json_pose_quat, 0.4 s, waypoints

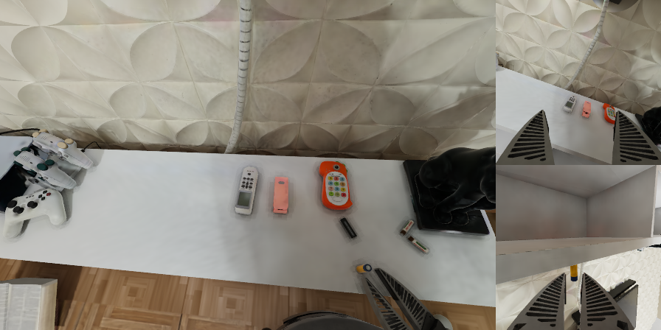R 439 15 39, 81 58 4, -58 81 3, 28. L 342 276 228, 92 2 -39, 14 -94 30, 119. Camera 408 233 565, 47 11 -87, 9 -99 -8
{"right": {"position": [0.439, 0.015, 0.039], "rotation": [0.683, -0.202, 0.663, 0.232], "gripper": 0.028}, "left": {"position": [0.342, 0.276, 0.228], "rotation": [0.084, 0.820, 0.144, 0.547], "gripper": 0.119}}

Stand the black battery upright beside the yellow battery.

{"right": {"position": [0.442, 0.006, 0.078], "rotation": [0.611, -0.194, 0.732, 0.229], "gripper": 0.029}}
